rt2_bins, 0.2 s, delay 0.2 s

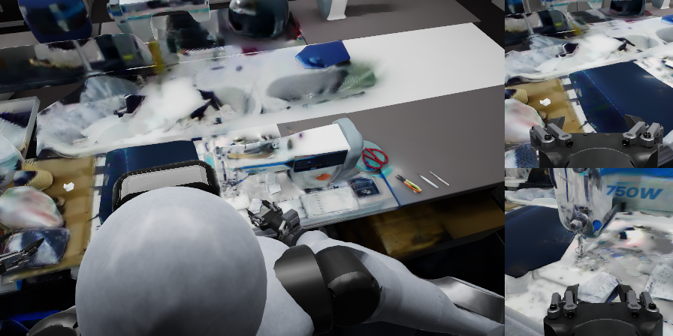R 362 -151 44, 80 37 -47, 42 -91 0, 57. L 300 451 260, 76 -32 -57, -37 -93 2, 90. Camera -77 -45 951, 55 -12 -83, -22 -98 0

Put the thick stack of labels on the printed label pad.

0 144 114 130 129 127 106 209 128 128 128 128 128 128 0
